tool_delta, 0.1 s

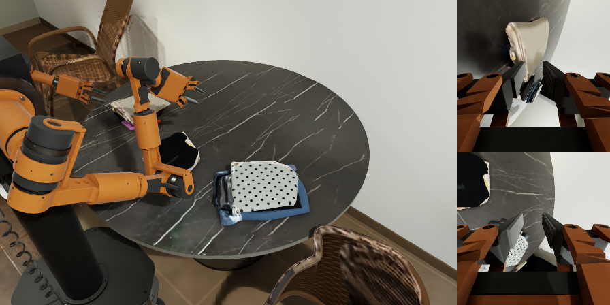R -102 690 1017, 48 66 58, 54 -74 39, 32. L -551 934 1373, 92 40 3, 37 -87 33, 29. Camera 1053, 0 68 74, 100 0 0

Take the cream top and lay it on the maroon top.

R503500499499500500502 L498505494501500500502
